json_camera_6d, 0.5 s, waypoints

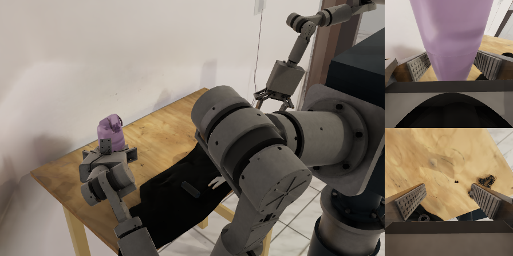R 265 -45 1313, -30 82 49, 95 21 24, 78. L -218 60 1015, -8 -20 98, 100 -6 7, 69. Camera 750, 0 -84 -55
{"right": {"position": [0.265, -0.045, 1.313], "rotation": [-0.091, -0.541, 0.836, 0.949, 0.207, 0.237], "gripper": 0.078}, "left": {"position": [-0.218, 0.060, 1.015], "rotation": [-0.041, -0.978, -0.203, 0.996, -0.057, 0.072], "gripper": 0.069}}

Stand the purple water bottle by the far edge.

{"right": {"position": [0.265, -0.045, 1.313], "rotation": [-0.100, -0.539, 0.836, 0.945, 0.212, 0.250], "gripper": 0.080}, "left": {"position": [-0.218, 0.046, 1.006], "rotation": [-0.035, -0.979, -0.202, 0.996, -0.051, 0.075], "gripper": 0.050}}
